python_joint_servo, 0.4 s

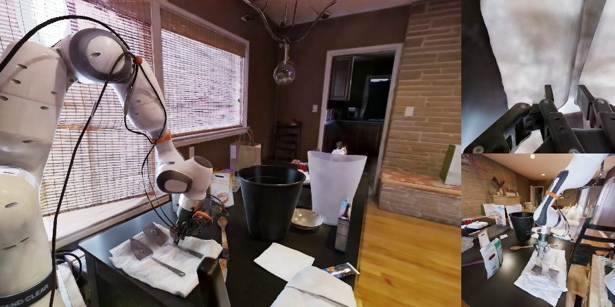R joints -7 18 11 -142 34 150 -134, 434 72 45, -10 33 -94, -96 -29 0, 33. Camera 19 -610 556, 69 69 -21, 71 -71 1
arm.servo_j([-0.125, 0.320, 0.183, -2.475, 0.592, 2.624, -2.345])
arm.gripper.move(0.033)

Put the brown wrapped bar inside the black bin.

arm.servo_j([-0.092, 0.184, 0.109, -2.470, 0.403, 2.481, -2.036])
arm.gripper.move(0.054)
